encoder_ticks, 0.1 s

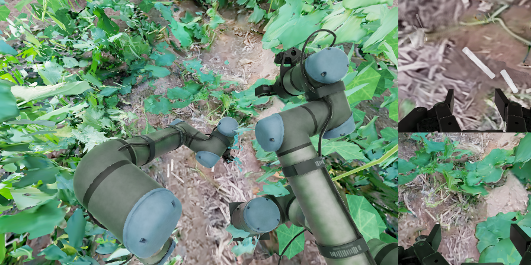R joints -71 -55 -112 -76 83 15, 378 -297 462, 47 2 -88, 2 -100 -1, 88. L joints -128 -100 -123 -45 90 195, 292 -145 101, 3 -2 -100, 81 58 1, 56. Camera -90 -13 1038, 48 -3 -87, -4 -100 1
1235,1427,776,1178,2990,2219,88,591,905,654,1531,3074,4272,56

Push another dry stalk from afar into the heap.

1235,1427,776,1178,2990,2219,88,584,883,645,1566,3076,4346,56
